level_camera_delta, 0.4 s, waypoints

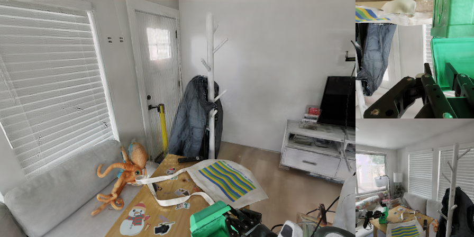R 137 519 428, -50 14 86, -87 -3 -50, 26. Camera 629, -2 37 93, 100 6 0

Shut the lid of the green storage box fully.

R532505449462490473507
